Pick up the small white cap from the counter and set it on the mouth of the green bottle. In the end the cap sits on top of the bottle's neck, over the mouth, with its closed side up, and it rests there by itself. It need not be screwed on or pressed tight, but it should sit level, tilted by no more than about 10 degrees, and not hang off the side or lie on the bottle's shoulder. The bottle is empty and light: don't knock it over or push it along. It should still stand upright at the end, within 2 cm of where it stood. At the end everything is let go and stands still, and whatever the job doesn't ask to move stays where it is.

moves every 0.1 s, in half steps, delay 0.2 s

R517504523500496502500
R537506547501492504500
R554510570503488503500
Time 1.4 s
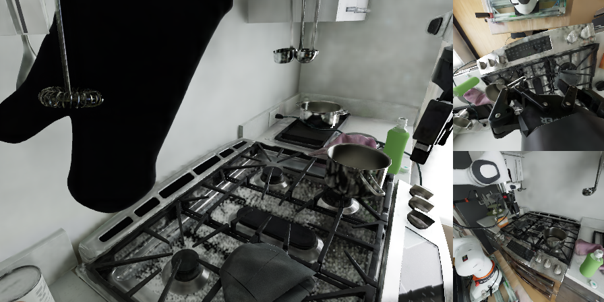C525 R583550351497599511422505437088e674496264

R546510562503488503500
R549512563503488503495
R551512565505486505495
R559514575507484505500
R548512561505488505500
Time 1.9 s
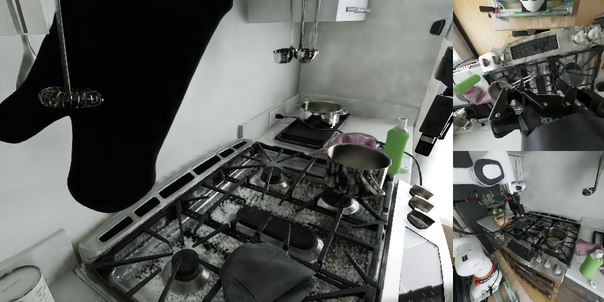C525 R591551361494599510426503433083e675495265

R550514561505486503500
R553514564505486503500
R561516575507484505500
R548514561505488503500
R550516561505488503494
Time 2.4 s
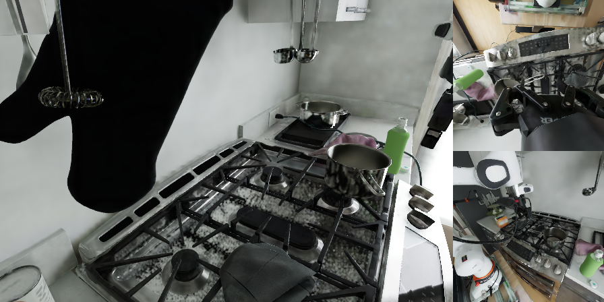C525 R600553371491599511431501428083e676495267

R553516564505486503494
R561516575507484505495
R550514561505488503500
R552514562505488503500
R553512566507486503500
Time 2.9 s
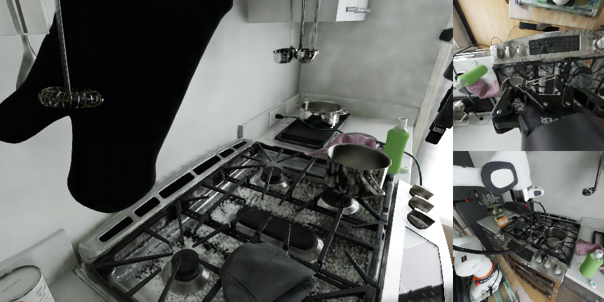C525 R610556382487598511436500423077e677494270

R562512577507484503500
R550508563504488501500
R551508567504488501495
R554508570504486501495
R562512579507484503500
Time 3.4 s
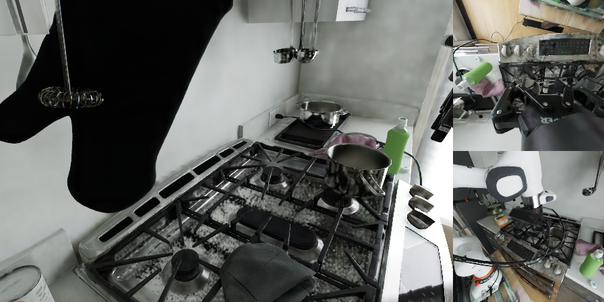C525 R619559392483598511442499419076e677493273

R549508565504488501500
R549512567504488501500
R548512571504486501500
R554514580505484503500
R543510564505486503500
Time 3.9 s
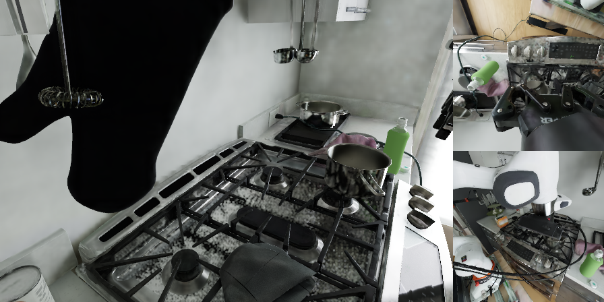C525 R629562402480597511447499415071e676491279

R543512566505486503494
R542514571505486505494
R548516578503484505500
R537512566503488505500
R540514569503488503500
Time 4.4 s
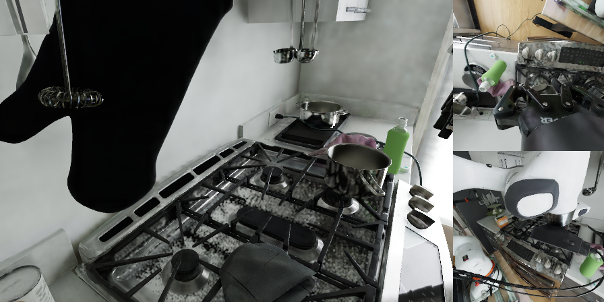C525 R640566413477597511455499411065e675489288

R542518573505486505500
R550522581505484505500
R541516567505488503500
R542518571505488503495
R541522575505486503495
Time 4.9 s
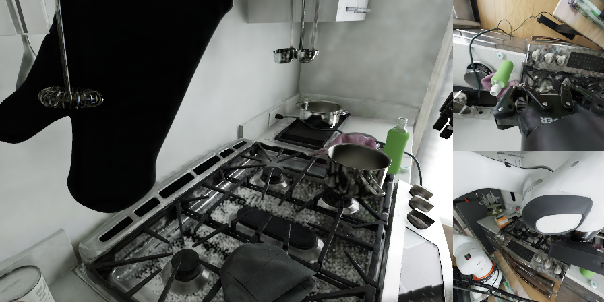C525 R648570422473596510461499408065e672487297

R549528584505484503500
R544522568504488499500
R546524570503488497500
R541524567503488497500
R537520557503488495500
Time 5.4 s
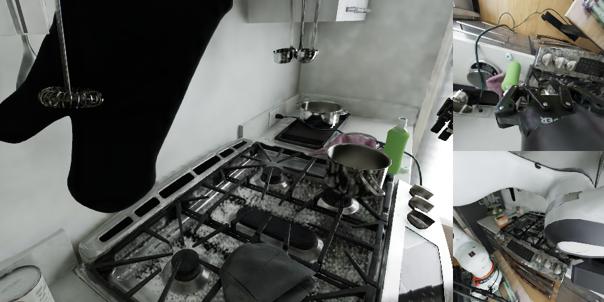C525 R655576432467594509467498405060e662487310

R547528564502486489500
R535524550499488488500
R538538553498490492500
R539550557499492496500
R541556565500492500500
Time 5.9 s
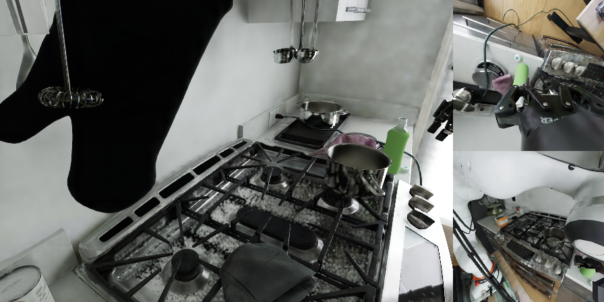C525 R662582442467594510473500404060e639491328

R532544552
R524552552
R511558553
R506564556
R506552546
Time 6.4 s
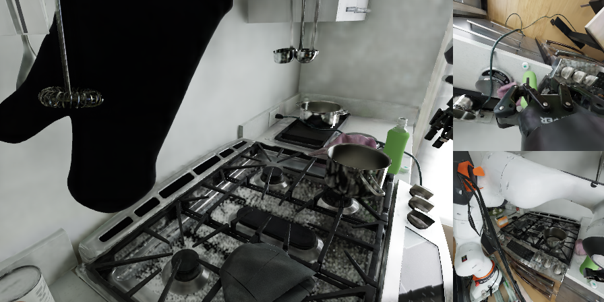C525 R667592450468594509475501403060e633499342

R500550539
R495542532
R489536527
R489530525
R491524524
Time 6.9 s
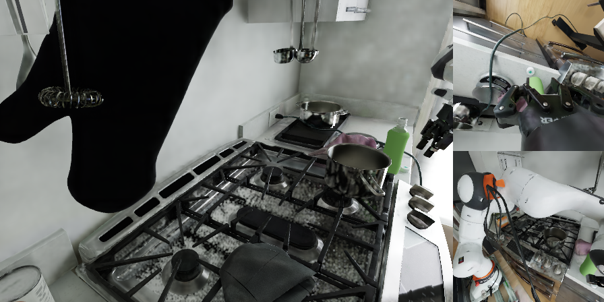C525 R667602454468594507475499403060e632505350

R495518526
R497516525
R497514523
R497514523
R497514523
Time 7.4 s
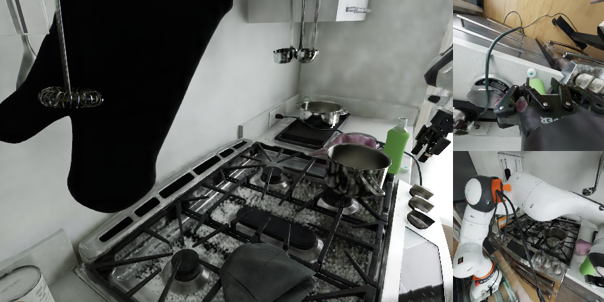C525 R665608456468594506476498403060e631508352

R498510521
R500504520
R500500518
R500496518
R500496518
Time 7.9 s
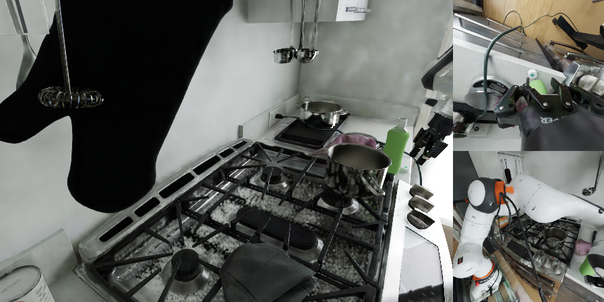C525 R665610456468594506476498403060e631509353

R502496518
R501496514
R502498510
R499498504
hold
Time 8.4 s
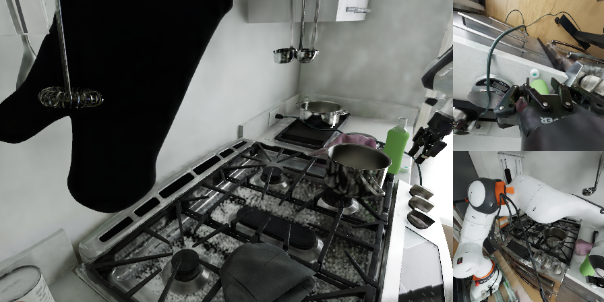C525 R665610458467594508476500403060e631509354

hold
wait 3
R495518503
R491534506
R490544508
R495546505
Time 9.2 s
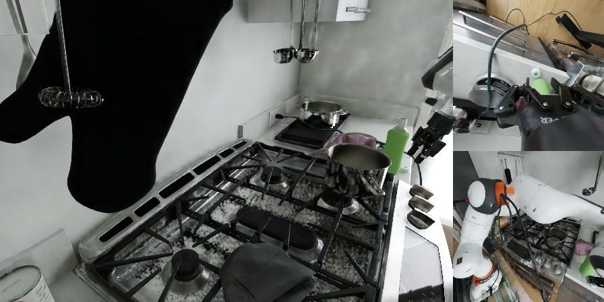C525 R664611459466594509476501403060e632510354

R497542505
R498534502
R498528502
R498524502
R498520502
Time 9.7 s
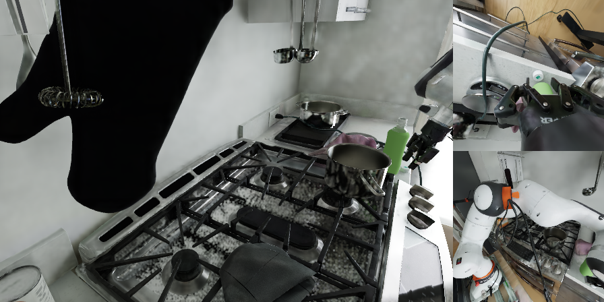C525 R662617460467594508476500403060e631512356

R498522502
R498522500
R500518500
R502514500
R504508499
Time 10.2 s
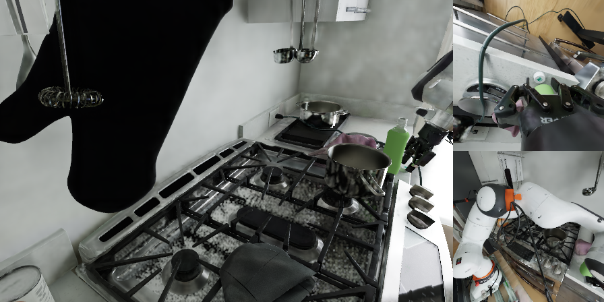C525 R661620461467594508476500403060e631513357

R504506499
R504504499500500498460
R502502500500500498460
R500502500500500500460
R498502498500500500460
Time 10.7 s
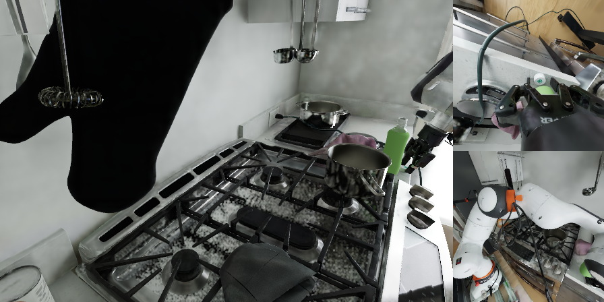C525 R662621461467594508476500403047e630514358

R500500500500500500463
R500500500500500500471
R500500500500500500471
R500500500500500500471
hold
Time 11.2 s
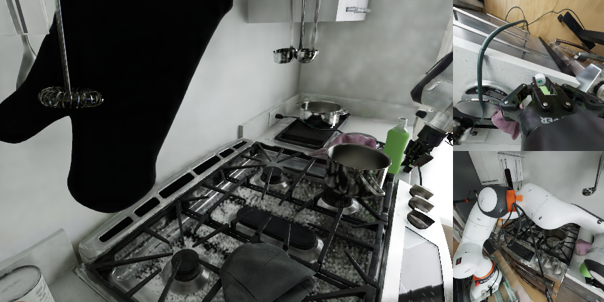C525 R662621461467594508476500403029e631513357

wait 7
R502470500
R506440499
R510400500
R513366495
R508344488
R504336481493502504490
R497338478493504504490
R495342477490504502490
